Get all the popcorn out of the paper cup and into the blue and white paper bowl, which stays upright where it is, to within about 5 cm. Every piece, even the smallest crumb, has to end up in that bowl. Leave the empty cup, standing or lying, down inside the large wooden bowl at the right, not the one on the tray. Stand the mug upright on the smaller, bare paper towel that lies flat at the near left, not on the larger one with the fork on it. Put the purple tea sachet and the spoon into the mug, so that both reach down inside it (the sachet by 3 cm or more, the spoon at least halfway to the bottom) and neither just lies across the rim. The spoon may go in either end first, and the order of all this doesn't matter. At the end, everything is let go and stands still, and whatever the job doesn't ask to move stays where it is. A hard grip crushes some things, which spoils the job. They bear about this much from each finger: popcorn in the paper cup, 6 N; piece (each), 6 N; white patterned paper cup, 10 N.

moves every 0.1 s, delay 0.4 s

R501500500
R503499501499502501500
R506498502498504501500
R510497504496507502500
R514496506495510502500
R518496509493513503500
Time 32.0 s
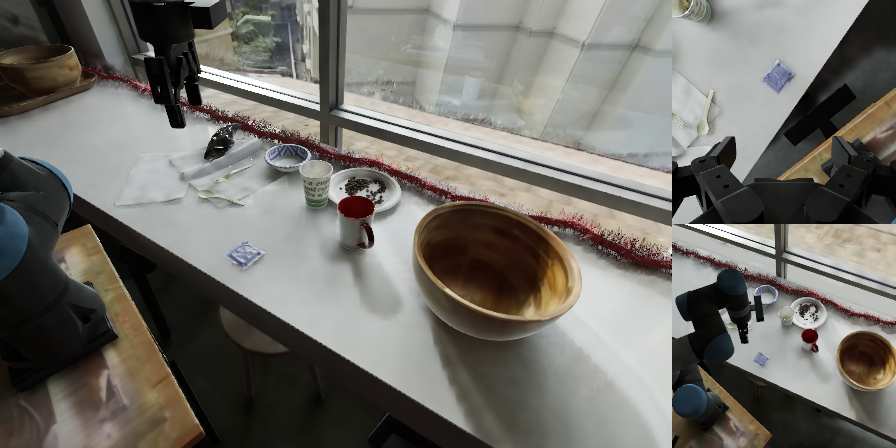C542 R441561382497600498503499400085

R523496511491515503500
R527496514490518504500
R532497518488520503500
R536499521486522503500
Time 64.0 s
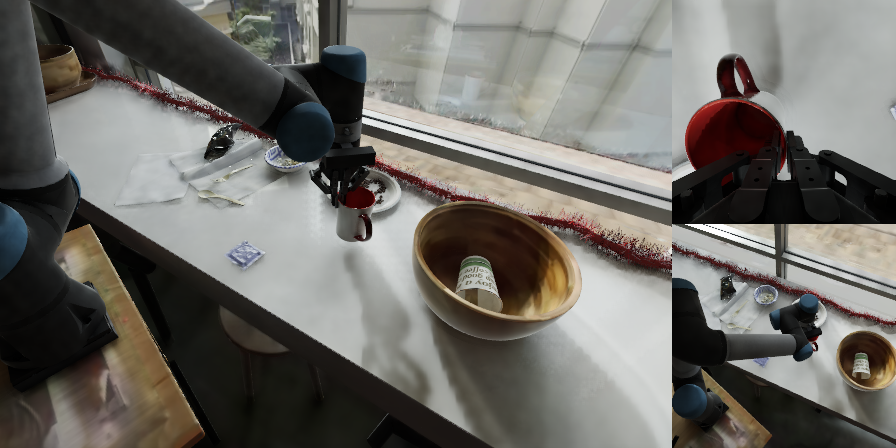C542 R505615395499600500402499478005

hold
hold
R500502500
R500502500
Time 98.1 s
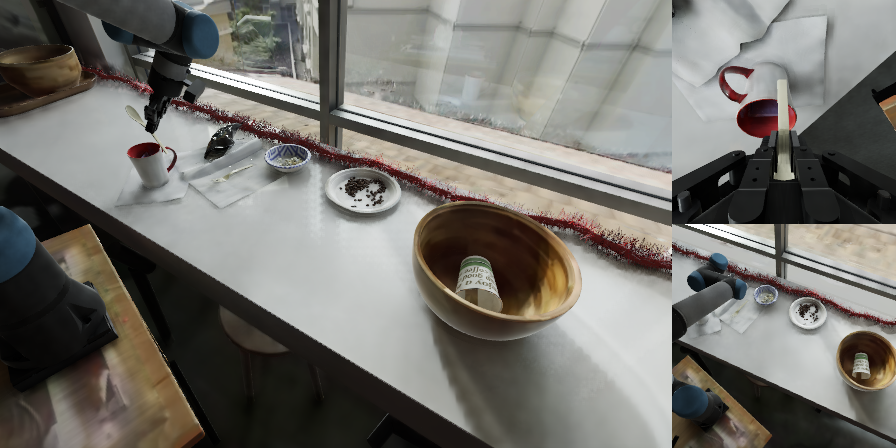C542 R380599454444583495503495400010

R490488503501500505490
R495494502
R497497501
R498499500
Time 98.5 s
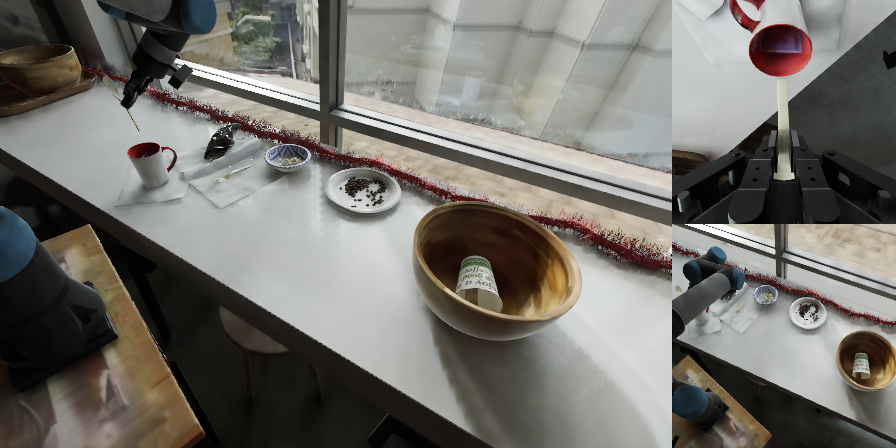C542 R369585458430572497504499400010

hold
hold
hold
hold
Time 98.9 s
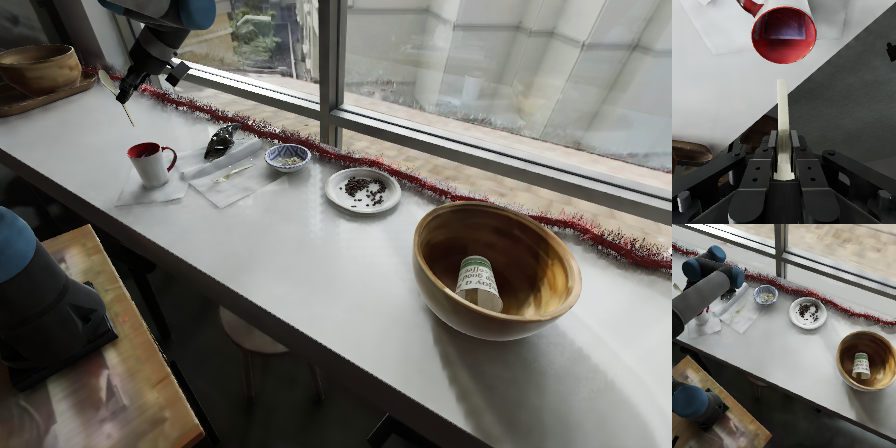C542 R368583459428569497504500400010

R501509501500500499490
R502530503500500497490
R502559504500500495490
R502586502500500493490
R500603499500500491490
R499604495500500491490
R498588493500500493490
R498562494499500495490
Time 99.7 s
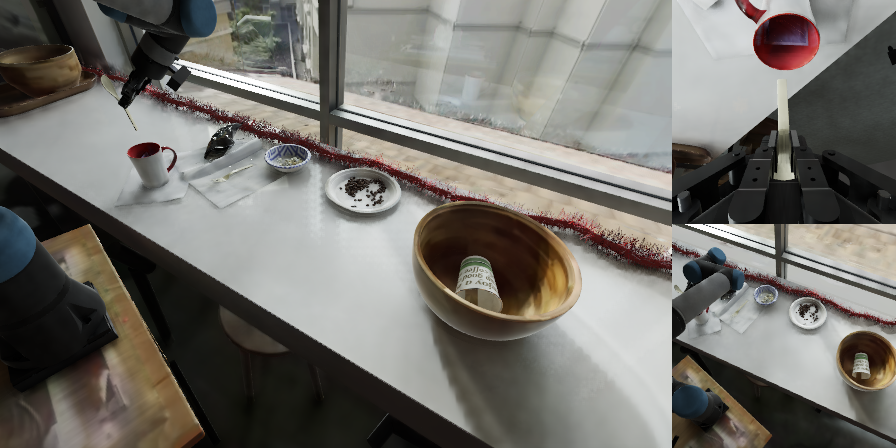C542 R367586459429570498504500400010

R498538495499500497490
R499521497
R500512498
R500507498
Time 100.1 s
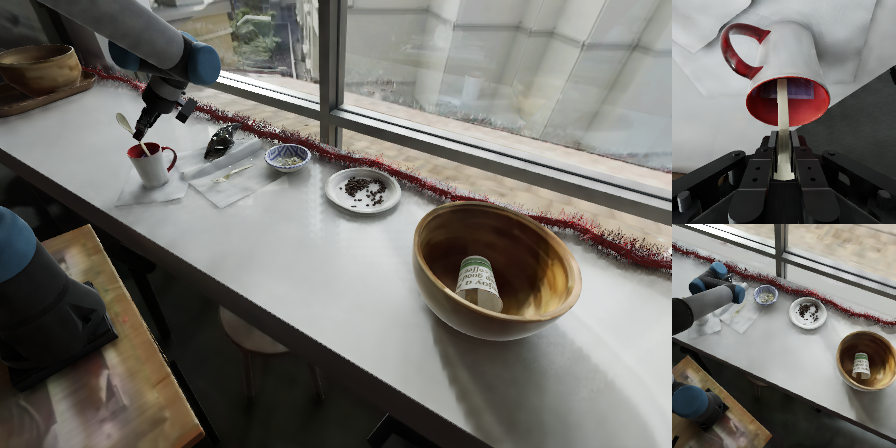C542 R367611459434575498504501400010

R500505498
R500503498
R500502499
hold
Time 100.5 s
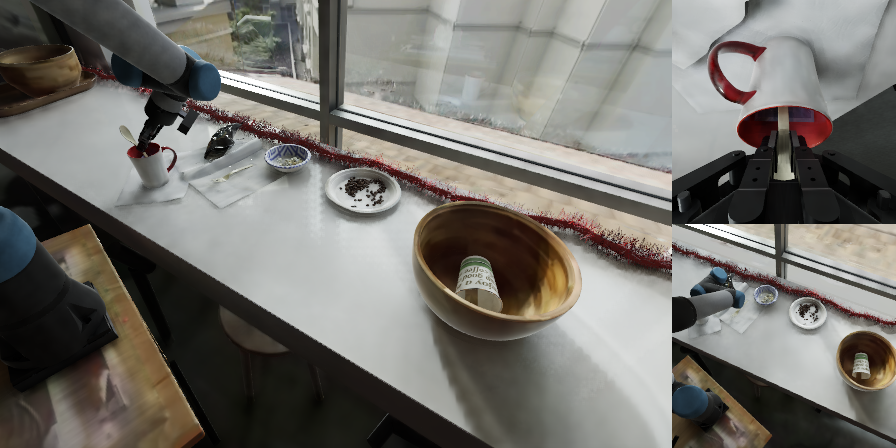C542 R367618459436576498504501400010

hold
hold
hold
hold
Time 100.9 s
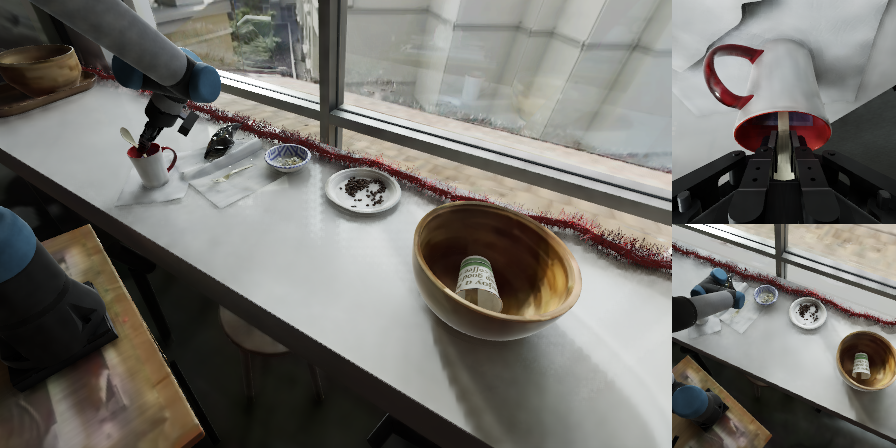C542 R367619458436577497504500400010

R500499500500500500540
R500498500500500500540
R503494501500500500540
R506489501500500500540
R509485501501500500540
R512482501501500500540
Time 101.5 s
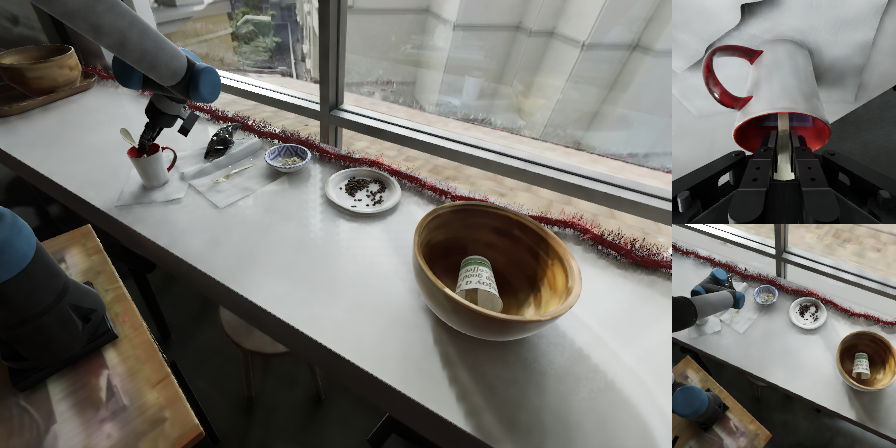C542 R367619458436577497504500400010

R513480502501500500538
R514479502501500500535
R514478502501500499531
R514478502501500499520
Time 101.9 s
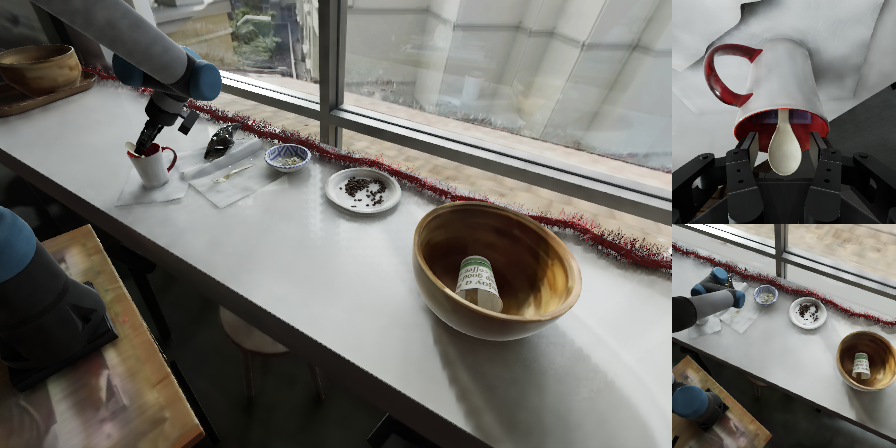C542 R368617458435576497504499400048

R514477501501500499506
R514477501
R514477501
R514478501
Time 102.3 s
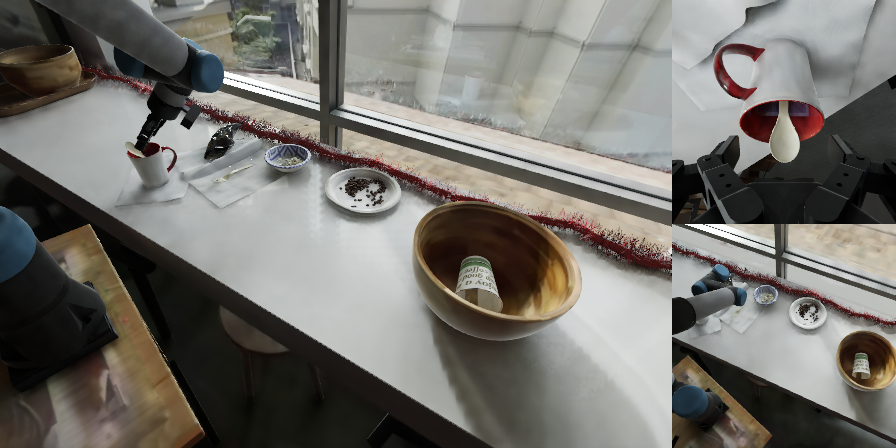C542 R371613458435576497504500400082

R514478502
R514478502
R511482501
R508487501
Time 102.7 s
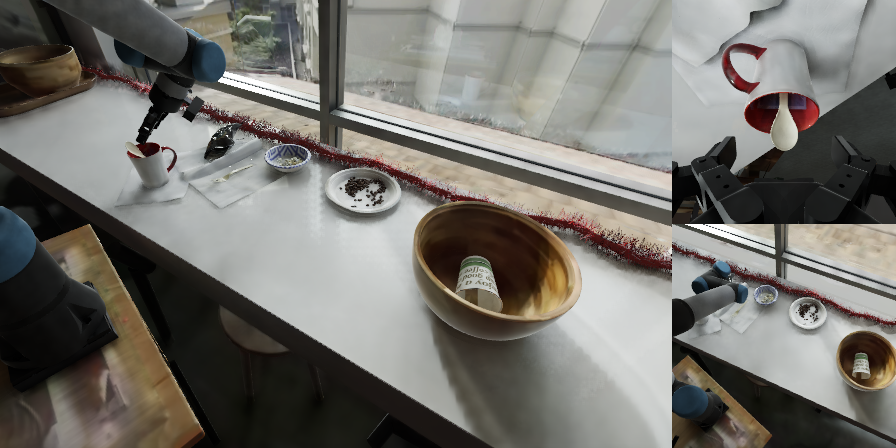C542 R373608458436577497504500400085

R506492501
R504495501
R503496501
R502497501
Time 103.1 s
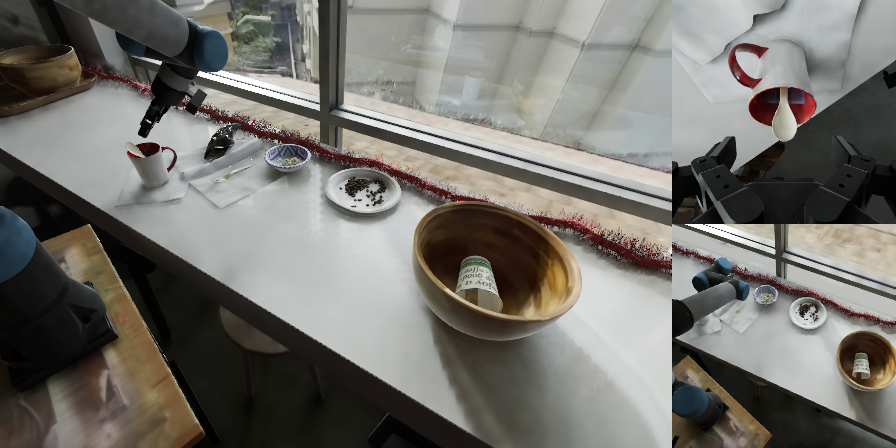C542 R376604458436577497504500400085

R501498501
hold
hold
hold
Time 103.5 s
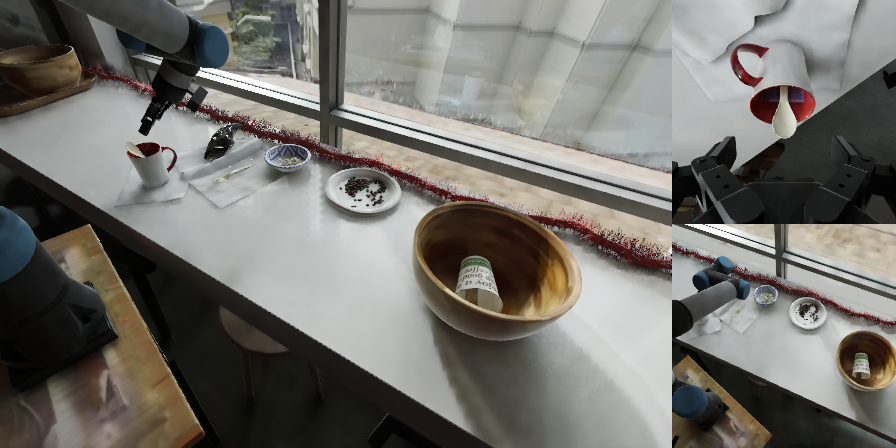C542 R377602459436577497504500400085

hold
hold
hold
hold
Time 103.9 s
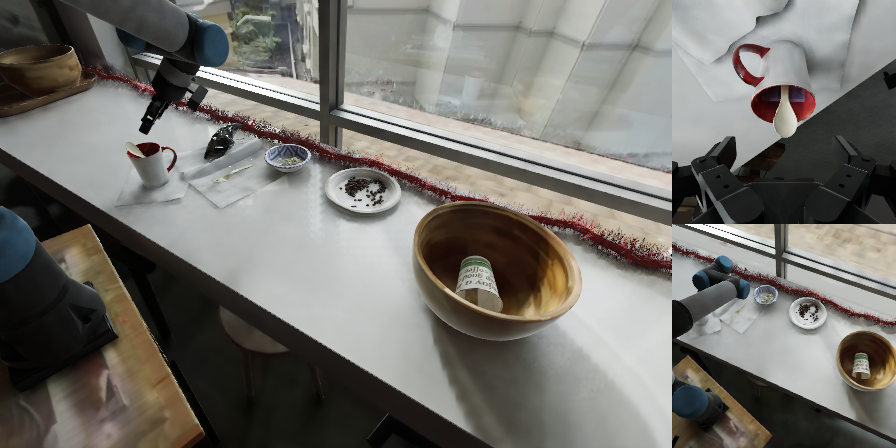C542 R377602459436577498504500400085

hold
hold
hold
hold
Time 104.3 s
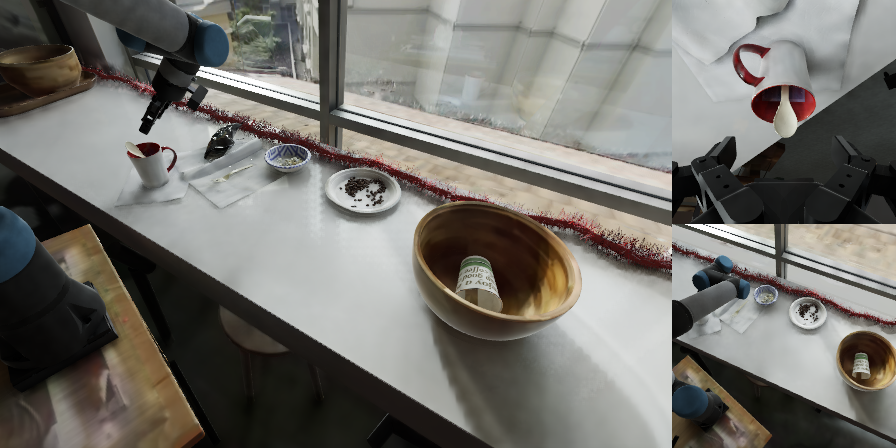C542 R377602459436577498504500400085

hold
hold
hold
hold
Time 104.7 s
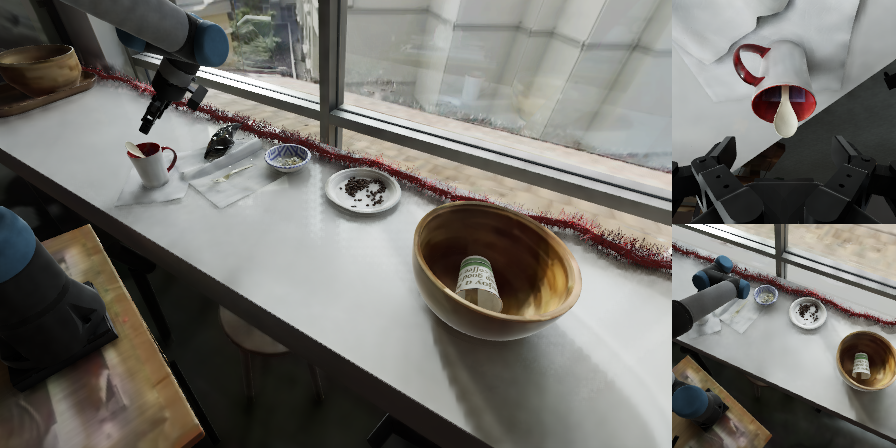C542 R377602459436577498504501400085

done
